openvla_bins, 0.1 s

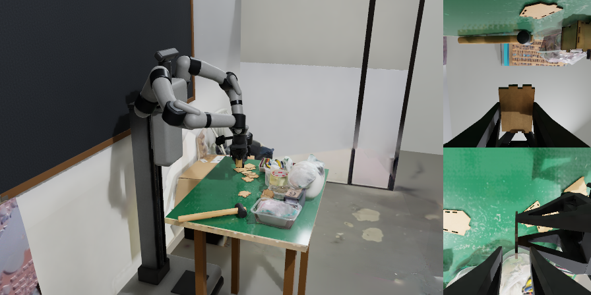R 84 41 1847, 4 79 61, 10 -61 78, 26. L 84 70 1883, -10 62 -78, 99 4 -10, 30. Camera 832, 0 -94 -34

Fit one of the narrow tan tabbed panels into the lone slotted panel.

128 130 129 128 128 128 73 128 128 128 128 128 128 54
